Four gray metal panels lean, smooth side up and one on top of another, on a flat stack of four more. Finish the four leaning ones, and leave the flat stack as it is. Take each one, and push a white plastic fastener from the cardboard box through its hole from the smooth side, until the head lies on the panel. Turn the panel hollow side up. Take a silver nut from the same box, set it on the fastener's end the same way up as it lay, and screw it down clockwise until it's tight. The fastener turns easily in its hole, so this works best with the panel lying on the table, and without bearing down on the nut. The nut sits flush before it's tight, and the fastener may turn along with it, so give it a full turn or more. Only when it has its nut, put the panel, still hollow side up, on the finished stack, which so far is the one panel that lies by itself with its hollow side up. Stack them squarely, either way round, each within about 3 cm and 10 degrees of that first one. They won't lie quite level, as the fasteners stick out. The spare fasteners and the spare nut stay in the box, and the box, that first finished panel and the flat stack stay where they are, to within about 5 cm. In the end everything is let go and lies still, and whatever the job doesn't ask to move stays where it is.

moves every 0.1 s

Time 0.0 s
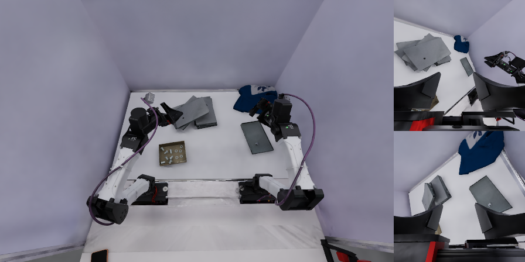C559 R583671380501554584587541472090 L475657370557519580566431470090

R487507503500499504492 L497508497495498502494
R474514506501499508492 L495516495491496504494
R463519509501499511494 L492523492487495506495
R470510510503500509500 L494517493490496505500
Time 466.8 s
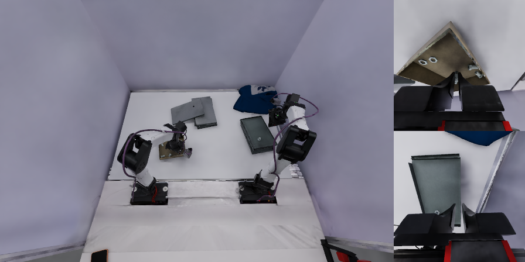C559 R618714390488591539598504520018 L460736355499600499456498410011

R502501485495500499500 L505509495500521500490
R503501486496500499500 L503510495500512500490
R503501487496500499500 L502508496500507500490
R504501490498500498500 L501507496500504500490
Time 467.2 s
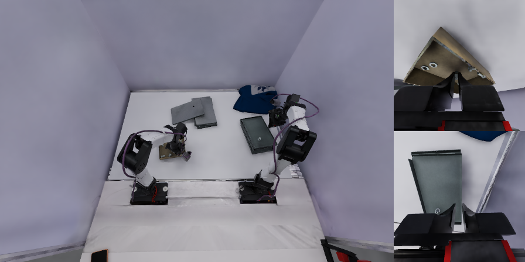C559 R618714388488592537598505520018 L461737356499600499445499416011

R504502493 L501506495499503500520
R502504495 L500506494499503500520
R501506496 L500506493499502500518
R501505498 L500506493
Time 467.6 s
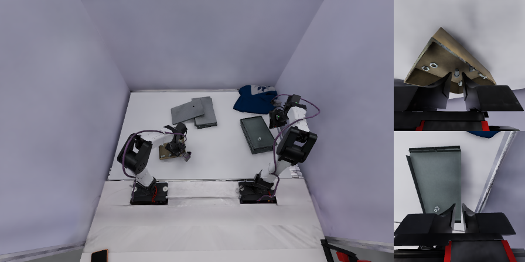C559 R618714386489593536598504520018 L460738355499600499444499417029

R501503500 L500505494
R501501502 L501502497
R500501502
R500501502
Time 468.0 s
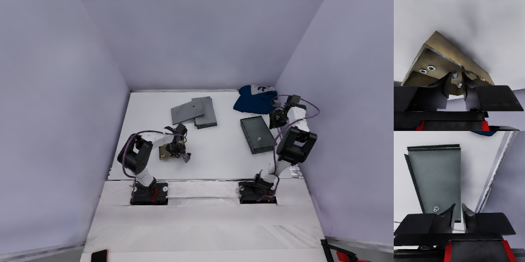C559 R618714386489593535598503520018 L460739354498600499443498418029

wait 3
L498487501
L496477503499500499500
L494470505
L494467507
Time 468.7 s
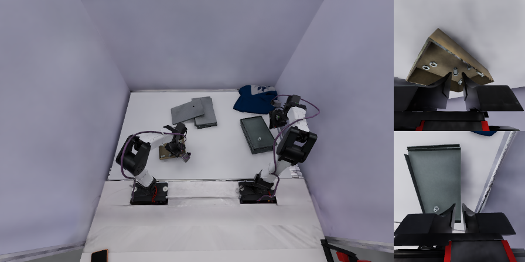C559 R618714386489593535598503520018 L461734355499600500442499419029

L495475505
L494485501497477499500
L495492499497454499500
L496494500497434499500
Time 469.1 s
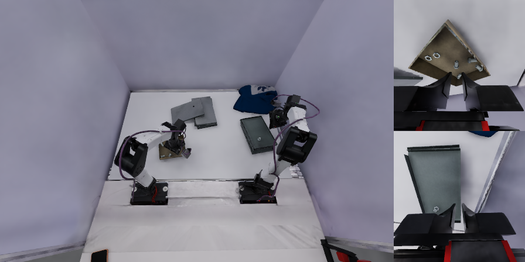C559 R619714386490593536598503520018 L460730356501600500457500410029

L497497500497422500500
L497499498496417500500
L497499498496414500500
L498498498497413500500
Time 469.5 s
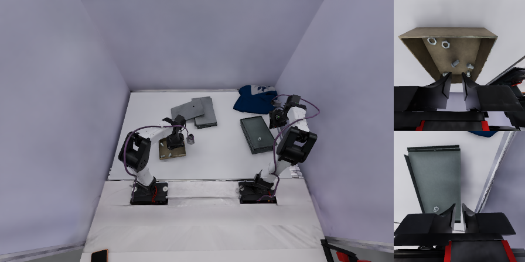C559 R619714386490593536598503520018 L459730356501600499527499404029

L499498499497412501500
L501498499497412501500
L502498500497412501500
L502498501498412501500
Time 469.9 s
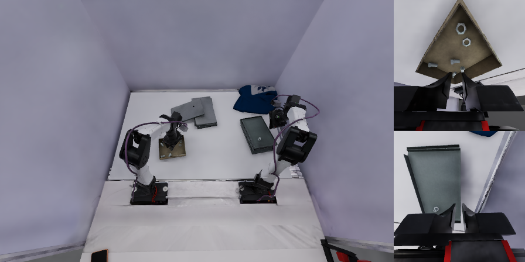C559 R619714386489593536598503520018 L459730355500600498587499452029

L502498502498412500500
L503498503498413500500
L502498503498413500500
L501498501498413501500
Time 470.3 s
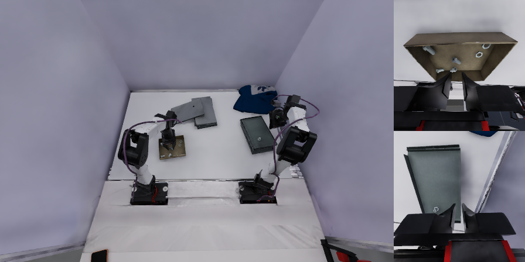C559 R619714386489593536598503520018 L459731355501600497596500527029

L501496502499413501500
L497498507499435501500
L494501510499457500500
L491505511499475499500
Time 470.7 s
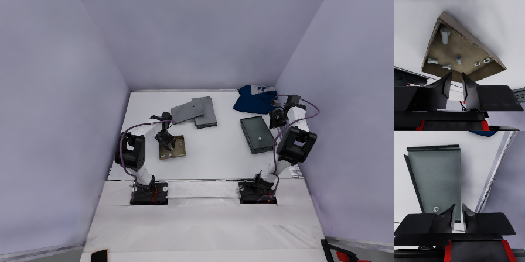C559 R619714386489593536598503520018 L459730355502600497567501574029

L490507509498486499500
L490508508498491499500
L490509508498493499500
L491510508498495500500
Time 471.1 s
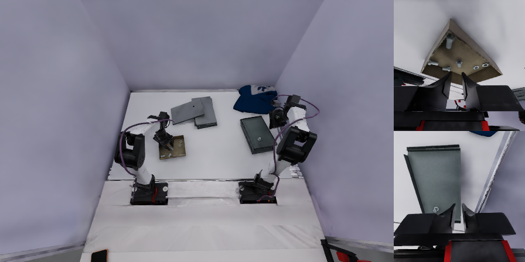C559 R619714386489593536598503520018 L457731356504600496561501579029

L491509508499496500500
L493507507499497500500
L494505506
L495504504
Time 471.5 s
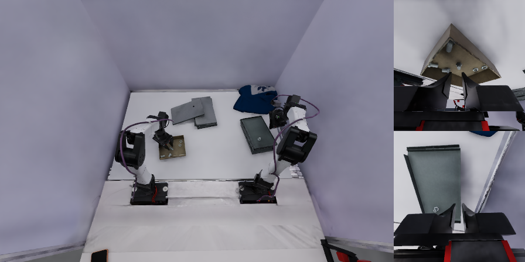C559 R619714386489593536598503520018 L457732357504600496560501580029

L495504504
L495504504
L495504504
L495503503
L497501503
L499500503
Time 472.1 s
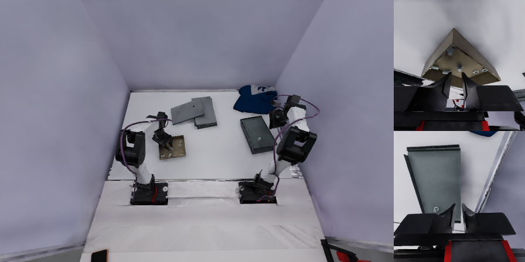C559 R619714386489593536598503520018 L456734358504600494559502581029

L500499503
L500499502
L500499502
L500499502
L500499502
L500499502
L501499502
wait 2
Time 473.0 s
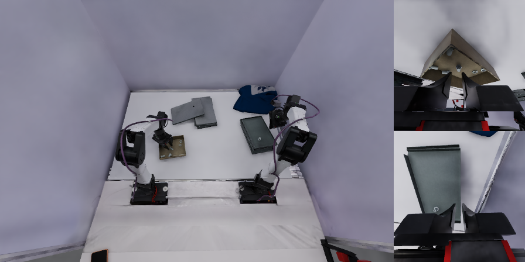C559 R619714386489593536598503520018 L456733358504600495559501581029

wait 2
L499501502502499503500
L499502505504498506500
L498506506504498507500
L498508505504498507500
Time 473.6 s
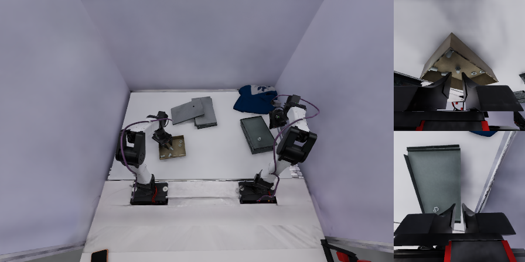C559 R619714386489593536598503520018 L455734360501600498558501581029

L499509503503498506500
L499511500502498504500
L499513497500498503500
L499515494499498503500
